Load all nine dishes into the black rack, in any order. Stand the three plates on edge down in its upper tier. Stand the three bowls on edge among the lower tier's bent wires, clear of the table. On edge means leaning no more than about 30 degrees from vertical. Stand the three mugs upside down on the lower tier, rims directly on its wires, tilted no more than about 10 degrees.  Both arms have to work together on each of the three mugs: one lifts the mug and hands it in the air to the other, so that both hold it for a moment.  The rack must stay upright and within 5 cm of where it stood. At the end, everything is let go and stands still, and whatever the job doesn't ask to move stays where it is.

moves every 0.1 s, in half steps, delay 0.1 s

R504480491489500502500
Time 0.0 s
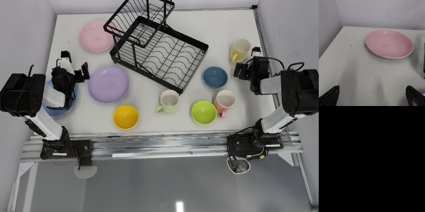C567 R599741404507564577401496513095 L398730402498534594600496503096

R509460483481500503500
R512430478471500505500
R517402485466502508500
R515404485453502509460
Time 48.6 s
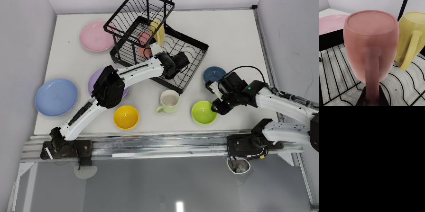C567 R555739350467593516427486433039 L484731418457545579588500548013

R481514513 L492518543494506499490
R484514511 L501528529494508499490
R486512508 L507538518492508498490
R489510506 L511542508492508498490
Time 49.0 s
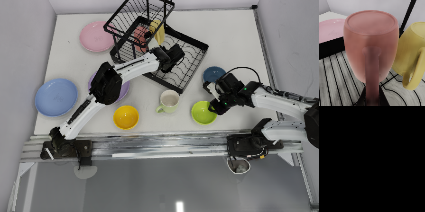C567 R554742352466593516427485433039 L482731424457543579588499548013

R489508506 L512546502492508498490
R493504505502502502484 L510540500492506498490
R493502503502502502484 L511532498493506497490
R496500501502502500489 L511526498493506497490
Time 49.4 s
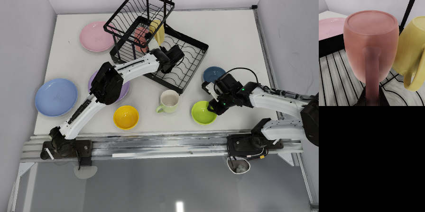C567 R553743352466592517427485433024 L482734425457543579588501548013

L510522500493506495490
L510520500493506495490
L511520498493506495490
R500498502500500500490 L509518498493506497523
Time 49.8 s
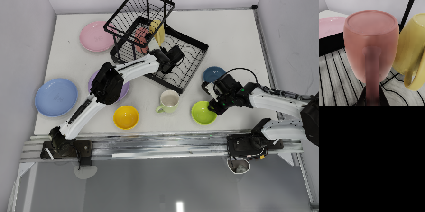C567 R552743352466592517427485433024 L482735425458544579588500547013

R500498502500500500490 L507512497494504497523
R500498500500500500493 L506504499496502497521
R500500500 L501506496494502499500
R500500502 L499506496494502499500
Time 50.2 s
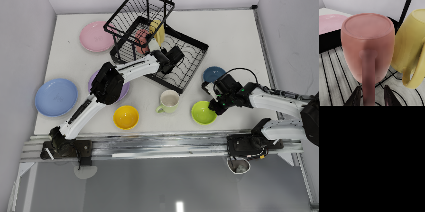C567 R552743352466592517427485434014 L483736425459544580589499546034

R500498502 L499506496494502499500
R500500500500500500486 L499506496494502499500
R500498500500500500486 L501502496
R500498500500500500494
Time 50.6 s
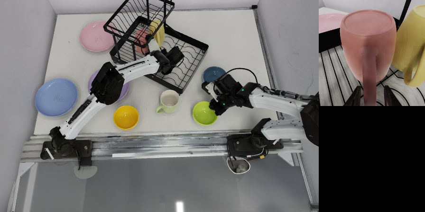C567 R552743352466592518427486434005 L483737425459545579589500546034

hold
L500494500
L500492500
L500492500
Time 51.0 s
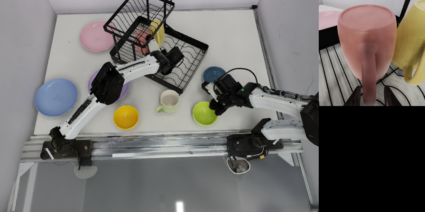C567 R552743352466592518427486434005 L483738424460547579589500545034

L500492502
L510486481
L520478461
L528474450
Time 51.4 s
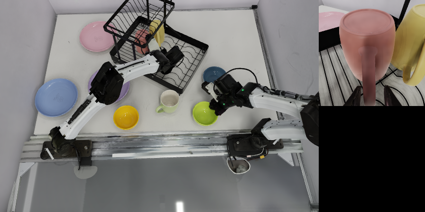C567 R552743352466592518427486434005 L482737424459547578589501546034

L539466446502502498500
L553464447506506499500
L554472451506506501500
L551470457506508501500
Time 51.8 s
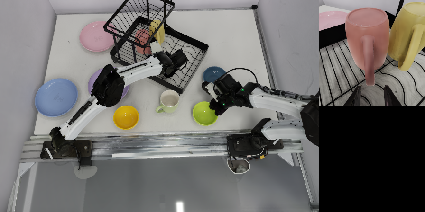C567 R552743352466592518427486434005 L488733417462548579590502543034

L551470459507510503500
L543476447504514509500
L545462437506518511500
L534462450506514511500
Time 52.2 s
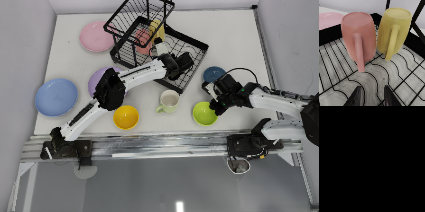C567 R553743352466592517426486434005 L494730411467548581593501538034

L522442447509516508500
L509434445509518508500
L496430434508520510500
R498486502 L490420437509522504516
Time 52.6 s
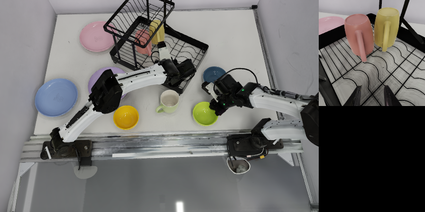C567 R553743352466592517426486434005 L494723402471548583595507530035

R498470502 L487422439510522500516
R497456504 L475436440508522502510
R495458505 L486456459508518500500
R497456504 L476470467504518499500
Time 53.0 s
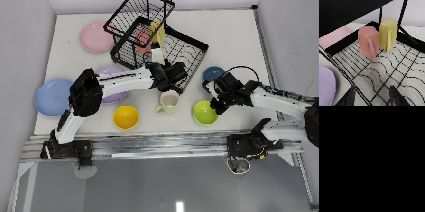C567 R552738353466592518426486434005 L487710393479546586598507520050

R500458502500498498496 L467480471502518500500
R501448504 L449484468500520502500
R499454506504498499496 L466482475500518498500
R497452516509496494496 L465478489499518494500
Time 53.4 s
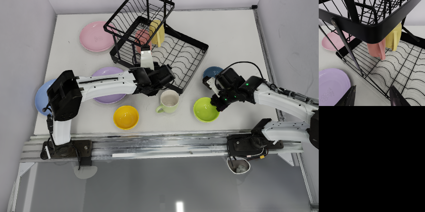C567 R552731353466592518426486434005 L478706387485547587599508513050

R497452524514494489496 L459486502499518494500
R495442538519492483496 L438500506496518499500
R493452535519492485496 L452500507496516499500
R497464536519492483496 L459492512497516495500
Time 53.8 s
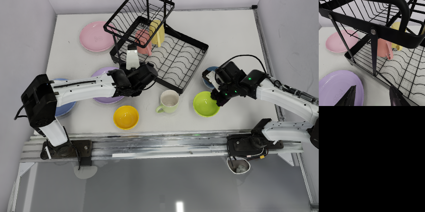C567 R550722358469592525427494432005 L465703386491548587600507507050

R499474538520492479496 L462494519497518495500
R497470546525492476496 L443504522496518499500
R494472544522492482496 L457502522496518499500
R493470548524492482496 L461496523498520498500
